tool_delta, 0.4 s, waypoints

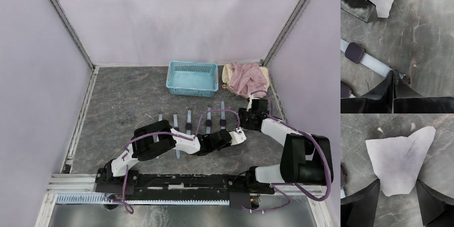R 373 840 406, 9 84 53, 99 0 -17, 58. L 262 845 334, 73 51 45, 34 29 -89, 3. Camera 869, -3 87 50, 100 3 0

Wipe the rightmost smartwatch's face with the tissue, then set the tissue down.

R503501501500501500495 L488502499499496501501
